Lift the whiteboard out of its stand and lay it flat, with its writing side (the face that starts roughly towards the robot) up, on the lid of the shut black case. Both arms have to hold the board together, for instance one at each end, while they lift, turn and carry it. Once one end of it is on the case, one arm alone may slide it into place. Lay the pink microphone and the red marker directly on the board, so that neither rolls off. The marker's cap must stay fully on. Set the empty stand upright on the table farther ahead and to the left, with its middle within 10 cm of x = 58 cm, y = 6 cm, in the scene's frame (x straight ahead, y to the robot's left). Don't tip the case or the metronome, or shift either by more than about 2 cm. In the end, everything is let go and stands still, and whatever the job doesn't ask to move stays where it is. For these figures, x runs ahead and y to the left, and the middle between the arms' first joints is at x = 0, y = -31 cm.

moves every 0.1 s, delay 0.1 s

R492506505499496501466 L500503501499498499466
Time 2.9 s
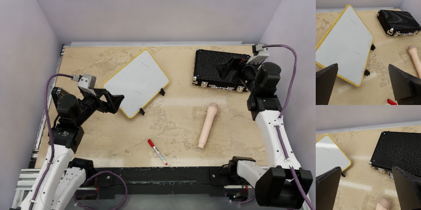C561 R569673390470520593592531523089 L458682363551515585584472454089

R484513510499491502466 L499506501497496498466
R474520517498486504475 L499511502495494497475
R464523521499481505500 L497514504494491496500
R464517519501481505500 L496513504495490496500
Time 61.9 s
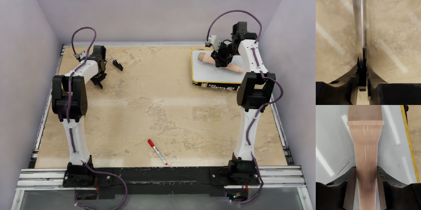C561 R575722434459583536538480590034 L419738415456581537567502574013

R501503503502500499520 L501511492497500500524
R501500503 L501512490496500500500
R501499503 L501512489495500500500
R501498503 L500513488495500500500
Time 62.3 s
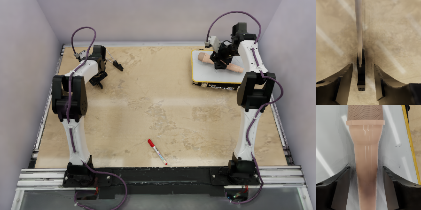C561 R575724434458583536538480590054 L419738416456581539567501574038

R501496503 L500512489495500500500
R506486498 L505501487496500500500
R511476492 L511488487
R510465477501504500500 L518473482
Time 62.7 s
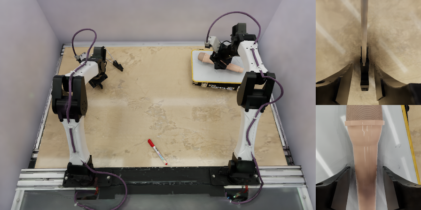C561 R575724434459583537538479590054 L419740413456582536567503575038

R509453464501508500500 L523459478
R498455454501510501500 L522454481
R487459458503510501500 L516455484
R481473462503511501500 L509463488
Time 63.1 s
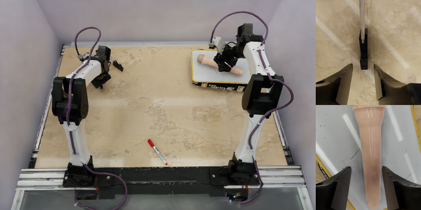C561 R578715423461584538543480588054 L426734409457583535568504573038

R483488476501508501500 L503474492500498502500
R478497478500507501500 L500479496501498503500
R477499477500507501500 L499478500503498503500
R475500468500509501500 L499478503504499503500
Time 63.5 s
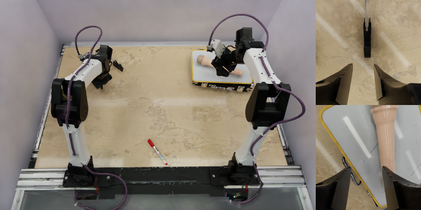C561 R573712413463583541549481585054 L428731405457585532567505574038

R479493476502507501500 L499478504504499503500
R478489480504507501480 L499478505504500503500
R478492481504508501480 L499479505504500502500
R475501472501508501486 L498484504504500502500
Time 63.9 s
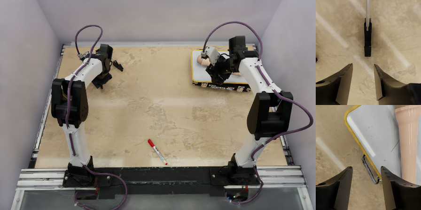C561 R566712403464583542554481582042 L428729405456584533566506574038

R478501477501506501500 L498491502
R478499479502507502500
R478499479502508502500 L500504500
R474503472501508502500 L501505500
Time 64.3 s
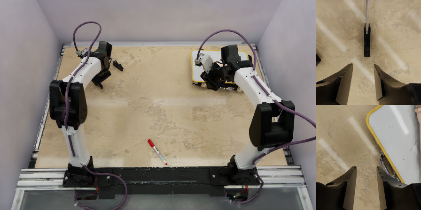C561 R559714393465583543557483580034 L427725406455582536566504575038

R478501479501507502500 L501505500
R478501480501507502500 L501505500
R479503480501508502500 L501505500
R474507473500509502500 L500505500
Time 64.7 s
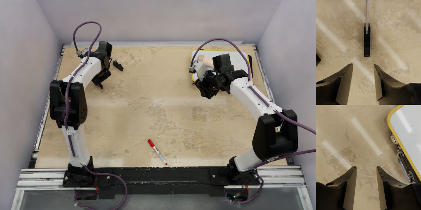C561 R552715384466583544560484578034 L427725406455582536566504575038

R478504478501507501500 L500504500
R478503480501508502500 L500504500
R478504481502509502500 L500504500
R474508474500509502500 L500504500
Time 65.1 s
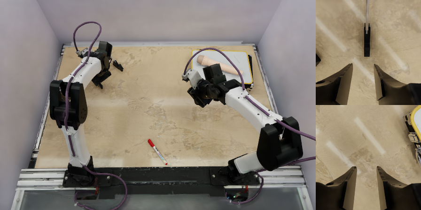C561 R545718375466583544563486576034 L427725406455582536566504575038

R479506479500508502500 L500504500
R480505480501509502500 L501504500
R480506480501510502500 L501504500
R474509474501509502500 L501504500
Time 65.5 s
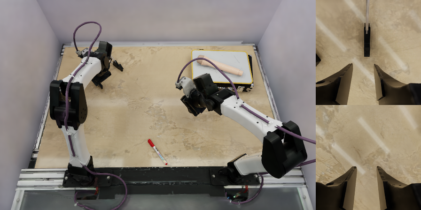C561 R538721366467584544566488574034 L427725406455582536566504575038

R478506480501508502500 L500503500
R479506481501509503500 L501502500
R480507481501511503500
R475510474500510503500
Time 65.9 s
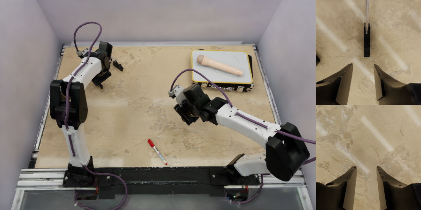C561 R531724357467584543569490572034 L427725406455582535566504575038

R478507480500509502500
R479507481500510503500
R479509481501511502500
R475514474500511502500
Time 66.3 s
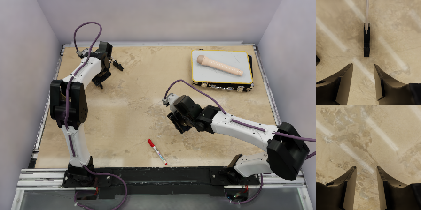C561 R523726348467584543571493570034 L427725406455582535566504575038

R480513479500509501500
R481515480499510501500
R480515480499511501500
R475517474499511501500
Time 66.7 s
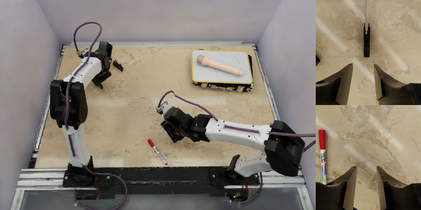C561 R516729339466584543574496567034 L427725406455582535566504575038

R480514479500509500500
R480512482500510501500
R479508486501510502500
R476507484501509502500
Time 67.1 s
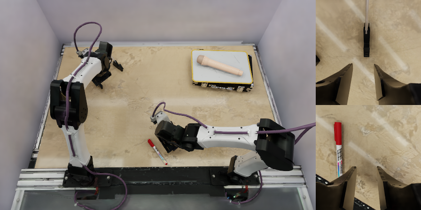C561 R511735330469586541577498564034 L428725406455582535566504575038

R476505486502508503500
R477500492503508504500
R480498496503508504500
R481498498503507503500
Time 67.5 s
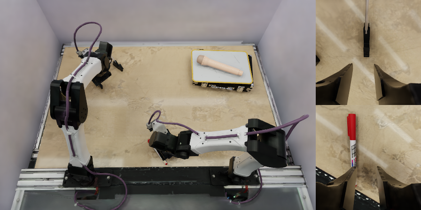C561 R507738323470586540579499561034 L428725406455582535566504575038

R483498498503506502500
R485498499503505502500
R486498499503504501500
R486498499503504501500
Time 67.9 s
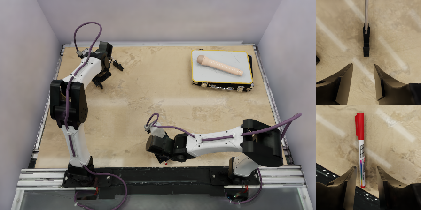C561 R504739321470586540581501559034 L428725406455582535566504575038

R486499499503504501500
R489498500503503501500
R492498503504503500500
R492497505504503500500
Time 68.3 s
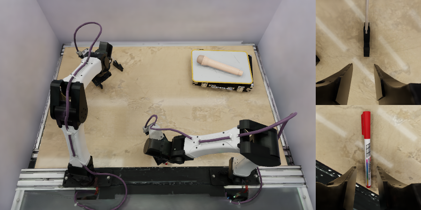C561 R502739319469586540582502558034 L428725406455582535566504575038

R493497505504503500500
R493497505504502500500
R493497505504502500500
R494497504503502500500
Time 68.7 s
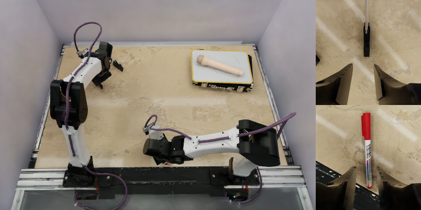C561 R502739319470586541582502557034 L428725406455582535566504575038

R497498503
hold
R502500500
R502501499
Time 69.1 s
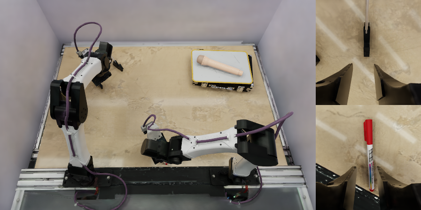C561 R500738320470584544583501556034 L428725406455582535566504575038

R502501499
R502501499
R502501499
hold
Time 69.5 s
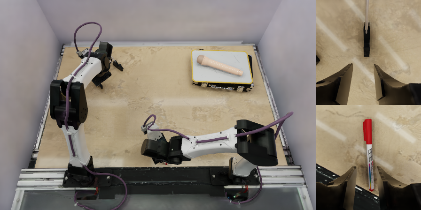C561 R500738320470585544583500555034 L428725406455582535566504575038

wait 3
R500503501500498500500
R500506503500497500500
R499507503500496500500
R499510505500495500500
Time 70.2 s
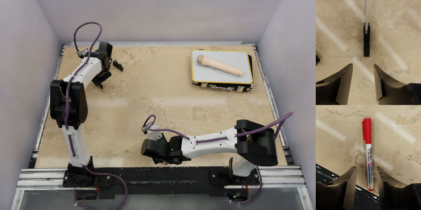C561 R500738320470585544583500556034 L428725406455582535566504575038

R500512504499494500500
R501512504499495500500
R502514504499496500500
R502514502499497500500
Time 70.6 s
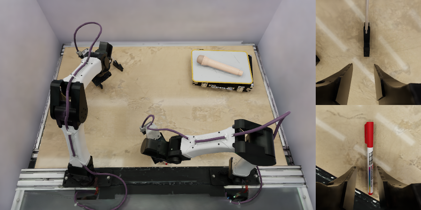C561 R499740321469584544581500559034 L428725406455582535566504575038

R502515502
R502515502
R502514502
R502514502
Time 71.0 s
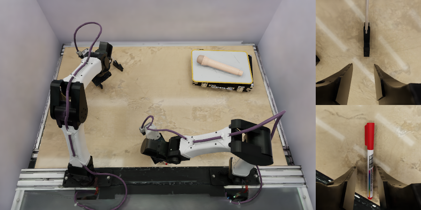C561 R499742322468584543580499560034 L428725406455582535566504575038

R502514502
R502514502
R504516502
R500500500500500500500
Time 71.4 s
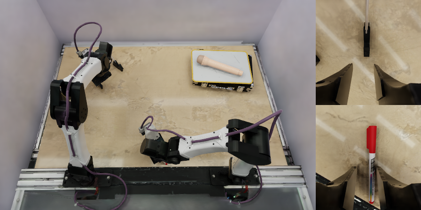C561 R498743322467583544580500560034 L428725406455582535566504575038

R500500500
hold
R502501501
R500500501
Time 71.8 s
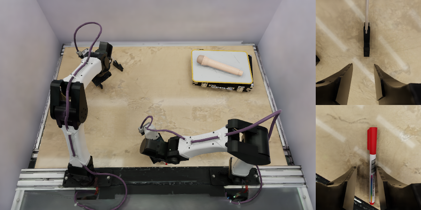C561 R497743322467583544580500560034 L428725406455582535566504575038

R500500501
R500500502500500501466
R500500502500500501466
R500500501500500501478
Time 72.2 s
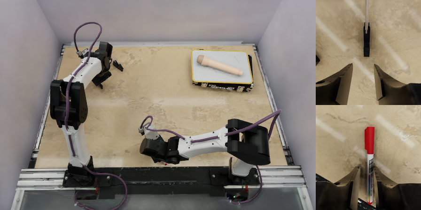C561 R498743322467584544580500560016 L428725406455582535566504575038

R500500501500500501492
R500500501500500501492
R500500501500500501492
R500492500
R500485500
R500471500
R499456500
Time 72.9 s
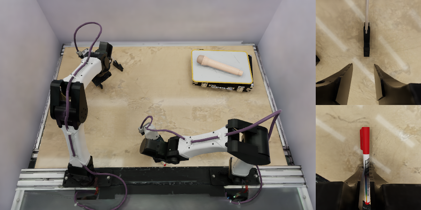C561 R498743322468584544580499560009 L428725406455582535566504575038

R497459500
R499470500
R505488498
R508498498499500497492
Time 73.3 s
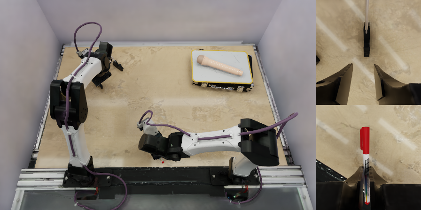C561 R496733323465582544580502560009 L428725406455582535566504575038

R505497498
R503496499
R502496499
R500495500
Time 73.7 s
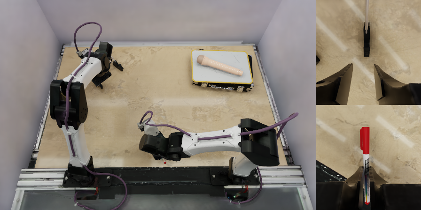C561 R498733322467584544580500560009 L428726406455582535566504575038

R498495500
R497495500
R497496500
R497498500
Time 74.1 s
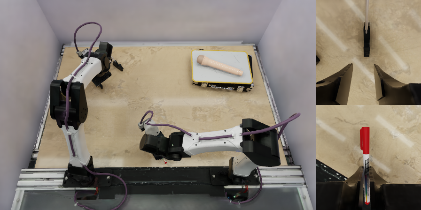C561 R498732322467584544580500560009 L428726406455582535566504575038

hold
hold
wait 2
R508497512
R517494524
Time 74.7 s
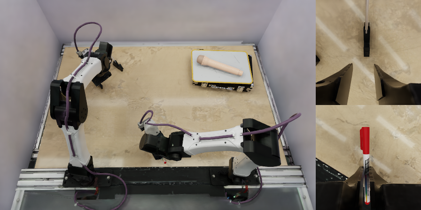C561 R498732322466583544580501560009 L428726406455582535566504575038

R525491534501498499492
R532492536502494498492
R535498532502490496492
R528505521501490495492
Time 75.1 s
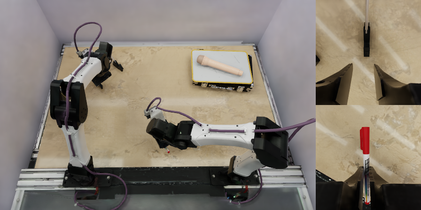C561 R503726334465582546581502558009 L428726406455582535566504575038

R525505521501488495492
R524503523501487495492
R528502527501486496492
R524502523502489497492
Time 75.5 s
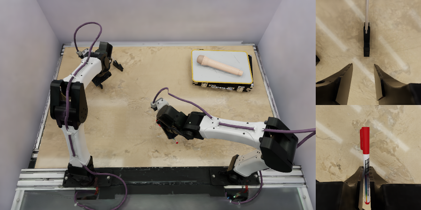C561 R511724343465582544577499563009 L428726406455582535566504575038

R523502522502487497492
R523503522501486496492
R526502526501485496492
R522502523501488497492
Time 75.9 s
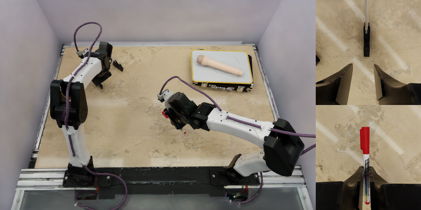C561 R518722352463582543573496569009 L428726406455582535566504575038

R520498522501487497492
R518495524501486498492
R521492530502485498492
R518496526501488498492
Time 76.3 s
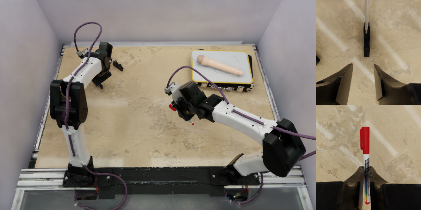C561 R527720362462582543568493573009 L428726406455582535566504575038

R517501523500486497492
R517504522498485496492
R521503527498485497492
R518503524499488498492
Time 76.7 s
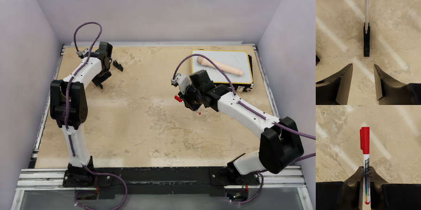C561 R533717371460582542562490578009 L428726406455582535566504575038

R518503523499487498492
R517504522498485498492
R520503528498485498492
R517505523498488498492
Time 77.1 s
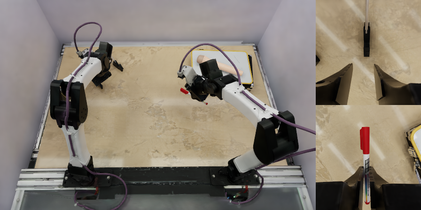C561 R541715381459582541556487582009 L428726406455582535566504575038

R517506521498487498492
R516506521498485499492
R519505528498485499492
R517507523498488500492
